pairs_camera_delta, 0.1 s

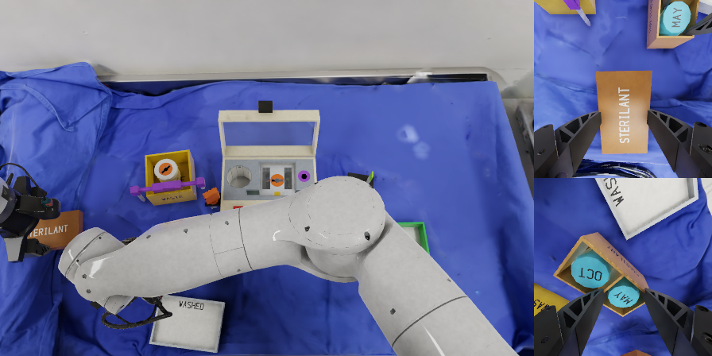R -269 176 758, -20 23 95, -59 75 -31, 52. L -421 102 746, 0 37 93, 15 92 -37, 68. Camera 825, 0 -37 -93

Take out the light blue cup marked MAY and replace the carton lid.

R: position x=+1 y=+0 z=+3 rotation rx=+0.0 ry=+0.2 rz=+0.2 grip=-1 | L: position x=+0 y=+0 z=+0 rotation rx=+0.0 ry=-0.1 rz=+0.0 grip=-41
